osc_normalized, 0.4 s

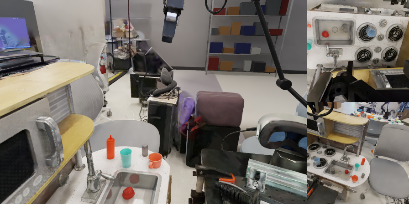R 451 -90 510, 12 20 -97, -15 97 18, 79. Camera 397 326 531, 19 -92 -35, -98 -20 0

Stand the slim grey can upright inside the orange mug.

[0.152, -0.432, -0.474, -0.055, 0.062, -0.178, -0.68]
